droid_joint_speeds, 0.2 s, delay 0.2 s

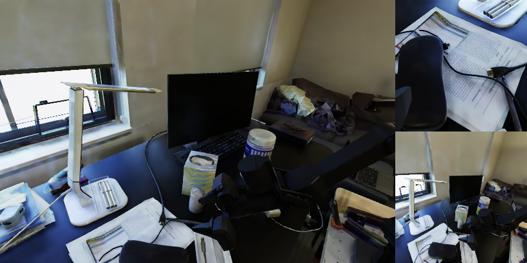R joints 29 105 53 20 2 1, 429 237 142, 75 39 -53, 46 -89 -1, 86. Camera 242 549 558, 51 -73 -45, -79 -61 8

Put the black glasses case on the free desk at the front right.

[0.20, 0.24, -0.17, 0.48, 0.01, 0.00, 0.00]
